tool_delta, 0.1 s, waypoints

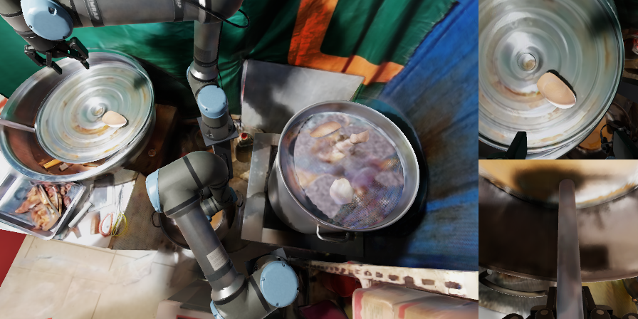R -101 1298 318, 47 84 27, -51 0 86, 24. L -526 592 541, -1 100 5, 97 -1 22, 80. Camera 1749, 0 93 36, 100 0 0

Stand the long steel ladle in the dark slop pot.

R502501502500500500476 L500500500500500501499
